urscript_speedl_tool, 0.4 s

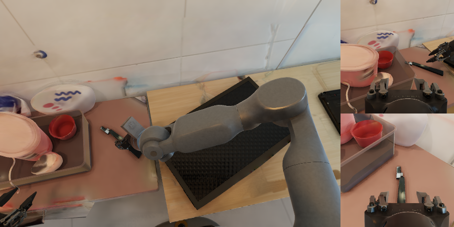R -198 846 338, -53 76 37, 58 0 81, 59. L -413 668 94, 17 59 79, 98 -1 -20, 57. Camera 927, 0 89 46, 100 0 0

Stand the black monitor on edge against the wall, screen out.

speedl(in_tool([0.010, -0.001, -0.015, 0.00, 0.00, 0.00]), a=5) # right
rq_move(108) # right
speedl(in_tool([0.002, 0.000, 0.000, 0.00, 0.00, 0.00]), a=5) # left
rq_move(117) # left
